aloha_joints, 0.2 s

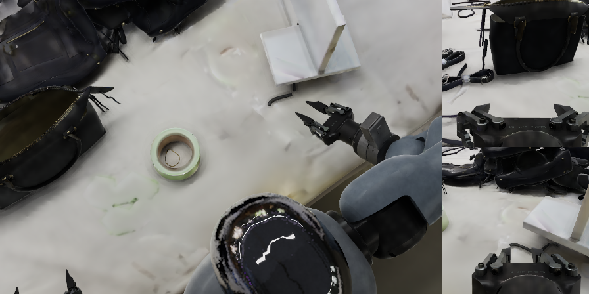R joints -43 -14 -63 131 58 35 30, 286 -339 79, 82 17 -55, 20 -98 0, 33. L joints 108 -81 -73 -135 -13 33 46, 301 331 112, 79 -22 -57, -26 -96 1, 103. Camera 5 94 1455, 22 -16 -96, -58 -81 0
[1.890, -1.417, -1.281, -2.349, -0.233, 0.577, 0.795, 1.00, -0.758, -0.244, -1.106, 2.283, 1.018, 0.619, 0.524, 0.32]

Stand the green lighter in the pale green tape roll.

[1.890, -1.417, -1.281, -2.349, -0.233, 0.577, 0.795, 1.00, -0.776, -0.249, -1.144, 2.226, 1.000, 0.709, 0.500, 0.33]
